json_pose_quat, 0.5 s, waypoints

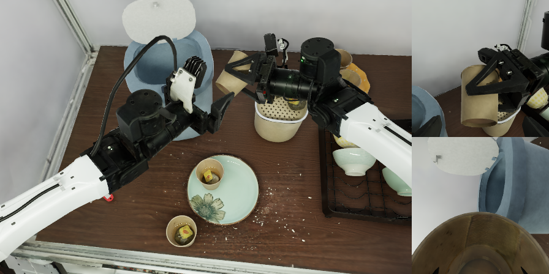R 442 1 298, 32 93 -18, 14 -24 -96, 64. L 381 42 341, 76 -63 -14, -64 -77 -1, 80. Camera -2 7 862, 46 8 -89, 4 -100 -7
{"right": {"position": [0.442, 0.001, 0.298], "rotation": [0.615, -0.768, 0.047, -0.173], "gripper": 0.064}, "left": {"position": [0.381, 0.042, 0.341], "rotation": [0.221, 0.710, -0.259, 0.616], "gripper": 0.080}}

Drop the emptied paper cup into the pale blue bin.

{"right": {"position": [0.432, 0.000, 0.321], "rotation": [0.625, -0.757, 0.017, -0.190], "gripper": 0.062}, "left": {"position": [0.412, 0.012, 0.322], "rotation": [0.215, 0.718, -0.252, 0.613], "gripper": 0.081}}
